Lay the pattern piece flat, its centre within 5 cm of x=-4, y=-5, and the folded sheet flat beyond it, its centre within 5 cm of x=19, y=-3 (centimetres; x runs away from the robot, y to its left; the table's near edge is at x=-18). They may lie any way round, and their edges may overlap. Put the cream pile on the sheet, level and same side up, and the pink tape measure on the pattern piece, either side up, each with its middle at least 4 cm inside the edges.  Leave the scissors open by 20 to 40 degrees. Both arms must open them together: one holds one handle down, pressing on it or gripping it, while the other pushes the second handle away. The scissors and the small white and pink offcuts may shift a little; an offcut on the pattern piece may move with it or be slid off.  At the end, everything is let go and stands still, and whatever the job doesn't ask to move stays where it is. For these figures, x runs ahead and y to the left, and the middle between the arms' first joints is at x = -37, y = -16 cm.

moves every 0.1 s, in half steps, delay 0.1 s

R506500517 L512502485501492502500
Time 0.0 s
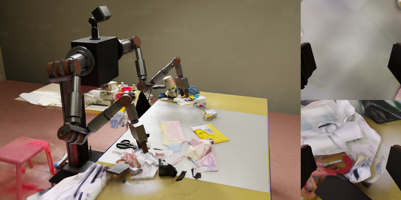C519 R489686583527596491533482407072e409662573 L564686792525596490533482407072e489665787

R510498533502502499500 L518506468499486504500
R524498568506504498494 L539508437501474508500
R535498598508504497494 L556512412504462511500e543468478
R542496617507504495493 L560512402504460511500e558462484
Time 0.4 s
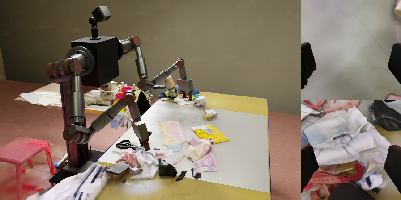C519 R492687594527596493531484406068e415663579 L571688783522598495549485414072e493661782

R545496626509504495494e559508570 L567512404504458511500
R543496627509504497492e555502570 L564512401505458513500
R543496625508504497493 L565506398504458511500e582414475
R543500625509504497491 L565506402504460511500e593400486
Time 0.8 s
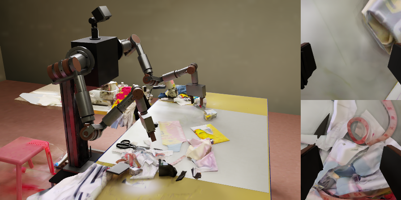C519 R501687620529596497526489404058e426666595 L586691761513599504576493435072e507647775

R543502627511504496493 L566506412504460511500
R541508627509504497494 L545504435503470509500
R543514625507504495495 L530496459502480506500
R540522624508504497495 L517492481500490500500e534442507
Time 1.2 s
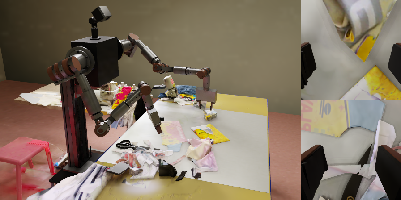C519 R511689646532595502521495402049e434666614 L598694743505599509590499456072e524624772

R539530620506504498500
R537532614506502498495
R534532607506502500500 L495502504
R523522575 L496500501
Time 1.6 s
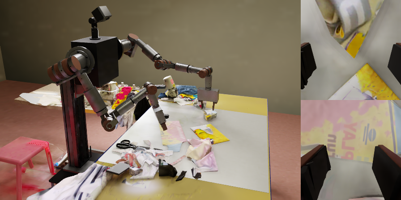C519 R520696671534594505517499402043e437665631 L600692742506599509591498458072e527618773

R512512545502500499500 Le508502510
R506504521e508494499 Le508504512
R499500504e507496489 L501500504
hold
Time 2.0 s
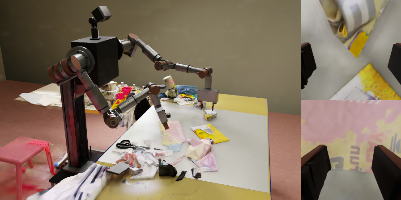C519 R523699680535594506517500401042e438663637 L599693742505599509591499459072e528619774

hold
hold
hold
hold
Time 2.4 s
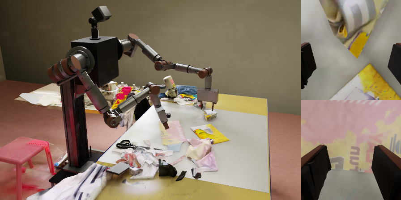C519 R523698680535594506517500401042e439663637 L599692742505599509591499459072e528619774

hold
hold
R503516497 L499520498
R506532494 L501538496499502498500
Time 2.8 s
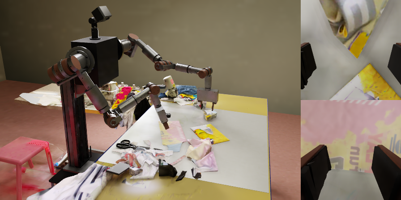C519 R523699680535593506517500401042e438663636 L599693742505599509591499459072e528619774

R507544491 L499554498499504496500
R509554490 L501570502499504496500e494534513
R504540494 L501562510
R499522496e503500484 L507546519
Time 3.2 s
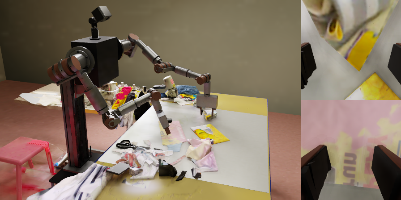C519 R525708678535593506517500401042e437664635 L599705741508599507590496457072e528622776

R499514498e504498482 L505532513
R501514497 L502520512e503504508
R500514500 L502510506500500500460e500508506
R500512500 L501500504500500500460e496508499
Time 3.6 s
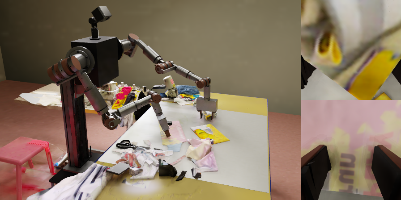C519 R525711678535593506517500401042e437664633 L600711743508599507590496457063e530620777

R500506500 L499500498500500500460
R500502500 L500500500500500500460
L500500500500500500460e496508499
hold
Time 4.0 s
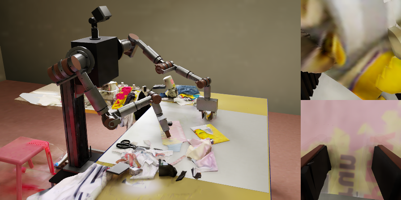C519 R526712678536593506517500401042e437664633 L601711744508599507590496457055e531621778

hold
hold
hold
R496498506 L500484500e494524508
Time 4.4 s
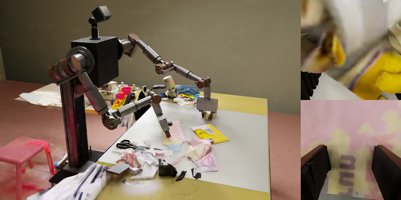C519 R526712678536593506517500401042e437664633 L601711744508599508590496457055e530621778

R492496513500502500500 L500470500e491532512
R485498529500504500500 L501450496501514497490
R478500540500506500500 L499432490501528497490
R471500551502506499500 L496416478502550495490
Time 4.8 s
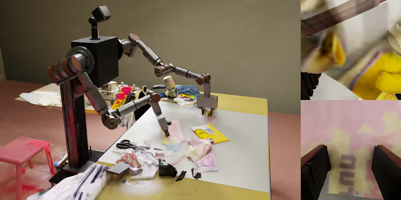C519 R524712681536593504514499401042e436664636 L600703743509599508587496451055e529626780

R469500556503506501500e495498523 L492406473506568494490
R468500558501506502500e502494523 L493416450506574492460
R470500558500506500500 L492430435506576492473
R468500558500504500500 L492460418506574492477
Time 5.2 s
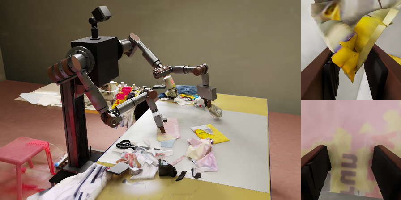C519 R518711693536593503509500400042e434664642 L599685737517598506551496414024e527629779

R468500558500506500500 L493486403503572490478
R468500560500506500500e503490526 L493496398500570489478
R468500558500506500500e508486523 L495502398501566491490
R471498555500506500500 L493504396502566493490
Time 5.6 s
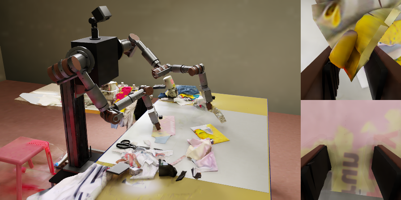C519 R511712706536593502504500400042e433663649 L597682716525597496497497400023e526624774

R468500558500506500500 L493498392500568489490
R467498561500506500500 L489516421502562493490
R467498561500506500500e508480529 L483530440502558495490e496458478
R468498560501506502500e515478524 L474550480503546497490
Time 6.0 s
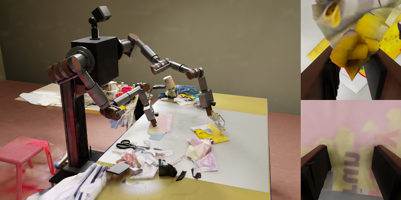C519 R504711718537593500499500400042e432660657 L595685695525595483448498414023e525616767

R475498554500504500500 L469572522504534501490
R478498540 L468572529504518505490
R490496525499502498500 L468568535506504506490
R499480509 L470552528505502507490
